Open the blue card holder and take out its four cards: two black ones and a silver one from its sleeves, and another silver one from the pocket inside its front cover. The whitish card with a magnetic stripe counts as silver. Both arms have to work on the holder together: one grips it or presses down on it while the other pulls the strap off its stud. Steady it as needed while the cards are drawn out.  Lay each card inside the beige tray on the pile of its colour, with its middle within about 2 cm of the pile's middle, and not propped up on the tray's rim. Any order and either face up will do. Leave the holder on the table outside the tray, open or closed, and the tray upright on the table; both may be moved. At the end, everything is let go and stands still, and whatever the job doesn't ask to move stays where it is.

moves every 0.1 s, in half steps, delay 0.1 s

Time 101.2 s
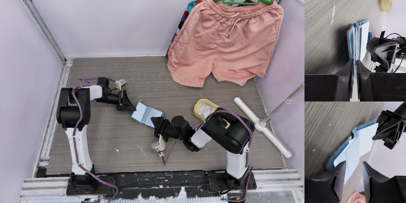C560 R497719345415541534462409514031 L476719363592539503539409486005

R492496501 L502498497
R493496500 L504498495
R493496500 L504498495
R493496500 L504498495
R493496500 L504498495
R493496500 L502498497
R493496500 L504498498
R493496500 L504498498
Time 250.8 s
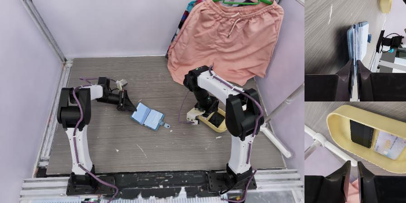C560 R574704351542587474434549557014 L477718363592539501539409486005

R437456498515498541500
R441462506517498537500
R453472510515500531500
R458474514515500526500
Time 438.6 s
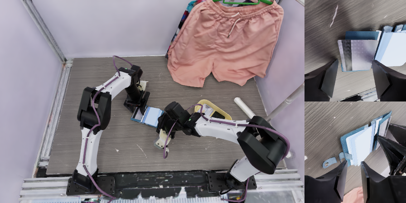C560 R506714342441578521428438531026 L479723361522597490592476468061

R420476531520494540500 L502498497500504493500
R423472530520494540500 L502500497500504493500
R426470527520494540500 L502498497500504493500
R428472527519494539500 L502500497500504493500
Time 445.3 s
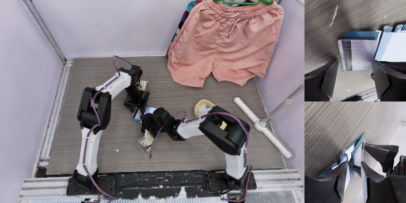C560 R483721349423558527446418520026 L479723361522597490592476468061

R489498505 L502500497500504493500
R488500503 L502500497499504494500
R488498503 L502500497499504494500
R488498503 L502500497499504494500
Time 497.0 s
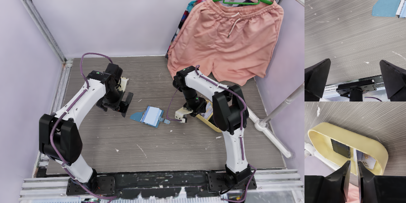C560 R561712353536588468434548557014 L455696348504599515595501469088

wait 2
R496492502502500504500
R494484505505500506500
R490474507507500510500
R488466509511500513500
R488450503517498520526
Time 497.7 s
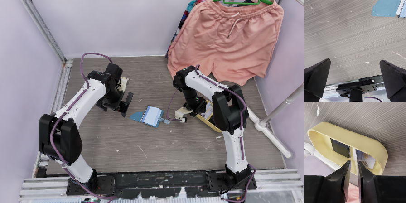C560 R561711354536588468434548558014 L455696348504599515595501469088

R487434498522496528526
R488420493528494536519
R486422492530492540500
R483432493530490540500
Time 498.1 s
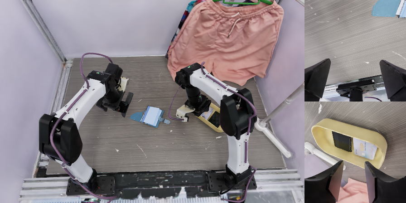C560 R560703353528593476429537560040 L455696348504599515595501469089

R482442497529490538500
R483464503520492530500
R482482507516494522500
R486496509509496514500
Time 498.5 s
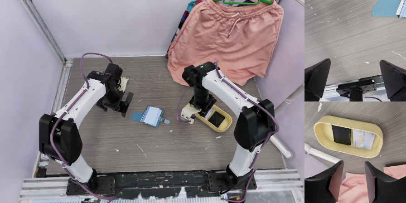C560 R559694351516598487423521561040 L455696348504599515595501469089

R486504509506498512500
R488500509507498510500
R488500509507498510500
R491498508507498510500
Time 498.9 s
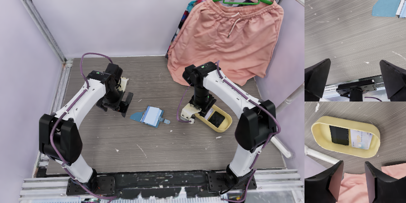C560 R558694351514598488422519560040 L455696348504599515595501469089

R494494505507500508500
R496492505505500504500
R499494502
hold
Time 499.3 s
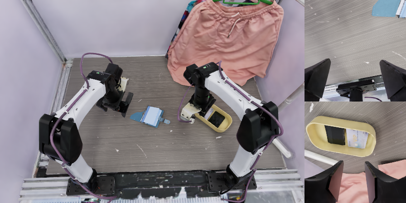C560 R557694352511599491421514560040 L455696348504599515595501469089

hold
hold
hold
hold
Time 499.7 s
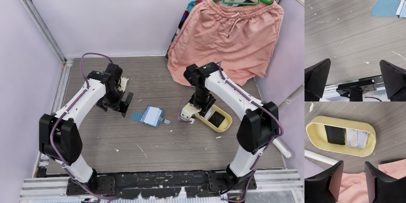C560 R557693352511599491421514560040 L455696348504599515595501469089

hold
hold
hold
hold
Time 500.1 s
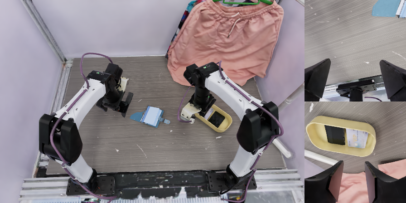C560 R557693352511599491421514560040 L455696348504599515595501469089

hold
hold
hold
hold
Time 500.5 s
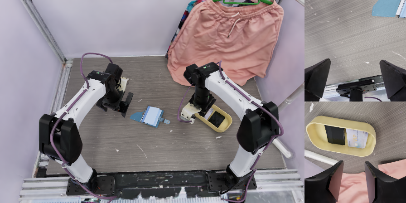C560 R557693352511599491421514560040 L455696348504599515595501469089

done
